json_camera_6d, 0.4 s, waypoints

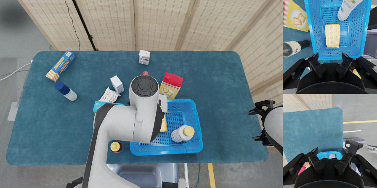R 419 118 552, -2 37 93, -9 93 -37, 84. L 1 94 684, -2 35 94, -2 94 -35, 85. Camera 848, 2 -36 -93
{"right": {"position": [0.419, 0.118, 0.552], "rotation": [0.996, 0.087, -0.016, -0.087, 0.926, -0.366], "gripper": 0.084}, "left": {"position": [0.001, 0.094, 0.684], "rotation": [1.000, 0.026, 0.015, -0.019, 0.935, -0.353], "gripper": 0.085}}

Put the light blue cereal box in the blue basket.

{"right": {"position": [0.419, 0.118, 0.552], "rotation": [0.996, 0.088, -0.017, -0.088, 0.927, -0.365], "gripper": 0.085}, "left": {"position": [-0.143, 0.051, 0.668], "rotation": [0.992, 0.127, -0.030, -0.129, 0.924, -0.360], "gripper": 0.085}}
